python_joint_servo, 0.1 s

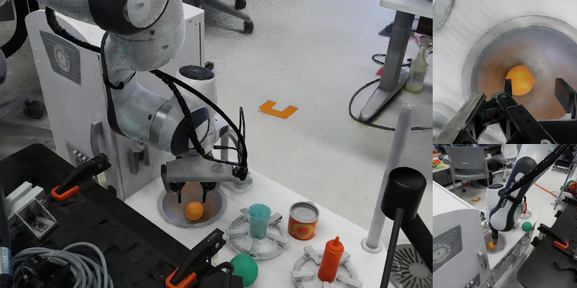R joints 9 78 6 -86 -4 164 -34, 582 177 25, 0 9 -100, -75 66 6, 52. Camera 20 -437 809, 58 55 -60, 69 -72 0
arm.servo_j([0.164, 1.361, 0.102, -1.497, -0.077, 2.869, -0.589])
arm.gripper.move(0.052)

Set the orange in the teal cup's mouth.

arm.servo_j([0.189, 1.399, 0.081, -1.454, -0.076, 2.882, -0.575])
